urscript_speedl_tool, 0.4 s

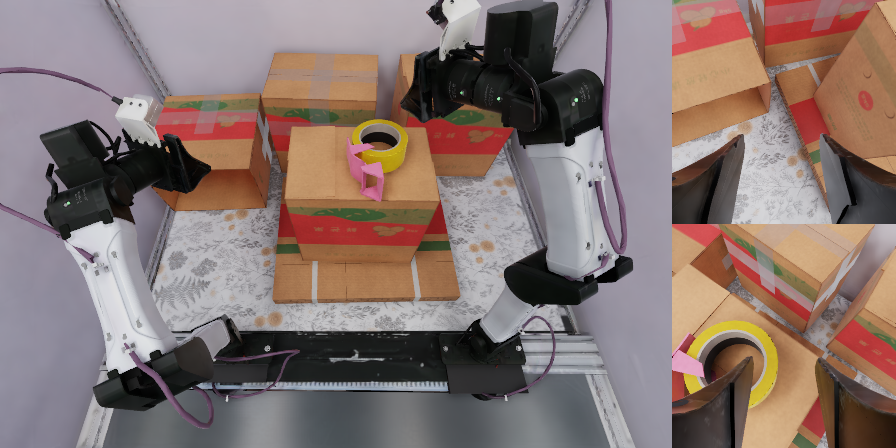R 135 376 472, -52 39 76, 82 -3 58, 49. L -294 474 408, 37 38 85, 93 -10 -36, 58. Camera 855, -2 87 49, 100 2 0

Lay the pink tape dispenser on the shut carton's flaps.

speedl(in_tool([-0.021, 0.066, -0.059, -0.14, -0.06, 0.07]), a=5) # right
rq_move(110) # right
speedl(in_tool([0.000, 0.000, 0.000, 0.00, 0.00, 0.00]), a=5) # left
rq_move(84) # left
